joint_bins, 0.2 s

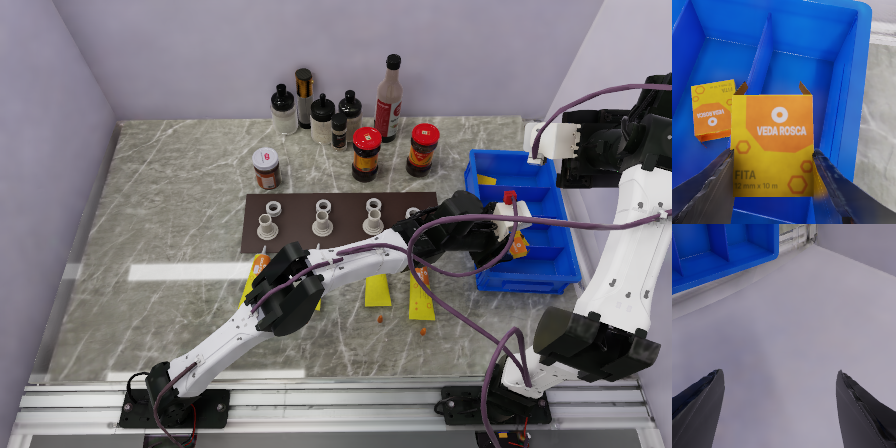R joints -25 86 114 -82 -23 -108, 328 -411 366, 67 14 -73, 74 -2 68, 61. L joints -63 148 130 -1 17 6, 281 -346 126, 15 -94 -31, -99 -16 1, 42. Camera -181 1 957, 53 -1 -85, -1 -100 0

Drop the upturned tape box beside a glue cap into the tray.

128 128 127 128 128 128 192 125 139 130 138 129 129 0
